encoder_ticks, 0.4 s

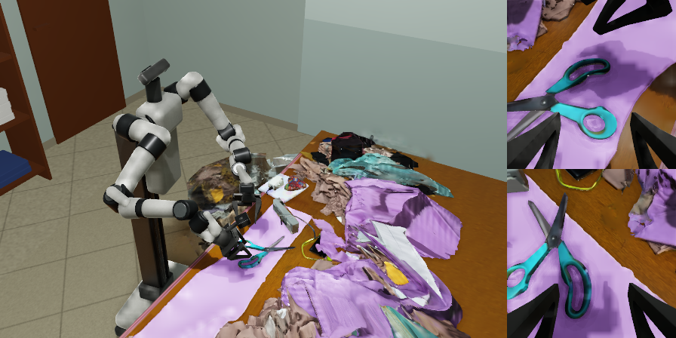R joints 2 63 24 -112 32 44 -55, 509 -394 107, 60 44 -67, 59 -81 0, 59. L joints -32 -3 -49 -96 21 52 -15, 462 -258 106, 27 -78 -56, -94 -33 1, 59. Camera 911 -1460 1207, -27 78 -56, 94 33 0
2068,2766,2320,778,2407,2550,1422,59,1687,2019,1493,961,2285,2637,1874,59

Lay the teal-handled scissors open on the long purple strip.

done
